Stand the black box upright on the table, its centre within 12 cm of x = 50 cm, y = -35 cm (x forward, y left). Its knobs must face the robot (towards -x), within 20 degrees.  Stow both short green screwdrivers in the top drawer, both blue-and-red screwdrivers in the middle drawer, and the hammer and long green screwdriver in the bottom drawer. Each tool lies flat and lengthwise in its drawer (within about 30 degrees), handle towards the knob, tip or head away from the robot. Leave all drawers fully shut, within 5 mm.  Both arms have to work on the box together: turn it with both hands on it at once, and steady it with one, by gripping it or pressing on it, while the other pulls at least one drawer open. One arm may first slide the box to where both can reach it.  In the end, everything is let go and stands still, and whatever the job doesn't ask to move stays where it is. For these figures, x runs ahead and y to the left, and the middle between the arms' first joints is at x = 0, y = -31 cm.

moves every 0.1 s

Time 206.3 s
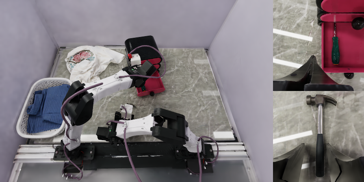C561 R490711320516555582598500480047 L498685371479566573597504525000

R509508499499500497500
R509506499499500497500
R509506499499500497500
R509506499499500497500
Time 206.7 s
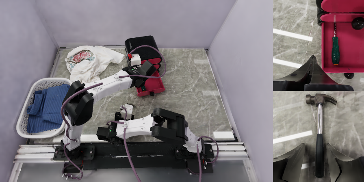C561 R491712320516555582598500480047 L498685371479566573597504525000

R508505499499500497500
R505503499
R502501500
hold
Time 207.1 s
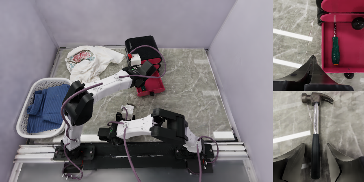C561 R492713320517555582598498480047 L498685371479565573597504525000

hold
hold
R500500499500500500460
R500500499500500500460
R500500499500500500464
